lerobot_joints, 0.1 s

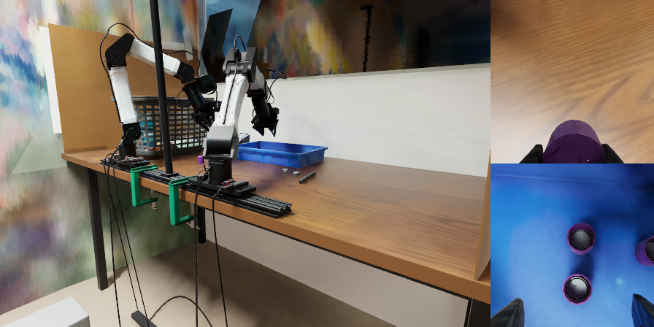R joints 26 132 112 -35 7 15, 534 -11 117, 57 13 -81, 18 -98 -4, 53. L joints -23 82 59 -47 23 -10, 263 74 153, 15 -47 -87, -33 -85 40, 26. Camera -519 -792 242, 74 64 -20, 66 -75 0
{"right_j1.pos": 26.1, "right_j2.pos": 131.6, "right_j3.pos": 111.8, "right_j4.pos": -35.2, "right_j5.pos": 7.5, "right_j6.pos": 15.4, "right_grip.pos": 54, "left_j1.pos": -22.6, "left_j2.pos": 81.5, "left_j3.pos": 59.1, "left_j4.pos": -47.0, "left_j5.pos": 22.5, "left_j6.pos": -9.8, "left_grip.pos": 27}

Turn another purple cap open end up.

{"right_j1.pos": 24.6, "right_j2.pos": 117.7, "right_j3.pos": 94.5, "right_j4.pos": -27.9, "right_j5.pos": 1.4, "right_j6.pos": 16.7, "right_grip.pos": 55, "left_j1.pos": -20.0, "left_j2.pos": 89.3, "left_j3.pos": 67.8, "left_j4.pos": -50.2, "left_j5.pos": 33.4, "left_j6.pos": -16.4, "left_grip.pos": 21}
